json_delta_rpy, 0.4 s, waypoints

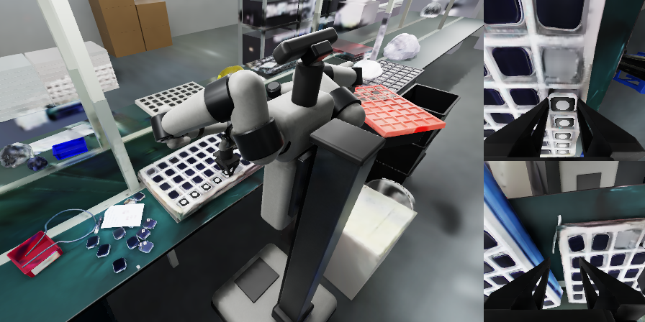R 315 -219 118, 0 -1 -100, 7 100 -1, 49. L 314 -19 63, 0 1 -100, -100 -1 0, 44. Camera -308 476 791, 56 -52 -64, -68 -73 0

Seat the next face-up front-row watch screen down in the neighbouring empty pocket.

{"right": {"position": {"x": -0.4, "y": 1.1, "z": -0.2}, "rotation": {"roll": 0.3, "pitch": -0.1, "yaw": 0.1}, "grip": 0.56}, "left": {"position": {"x": 0.9, "y": -1.5, "z": 4.0}, "rotation": {"roll": 0.0, "pitch": 0.2, "yaw": 0.0}, "grip": 0.65}}
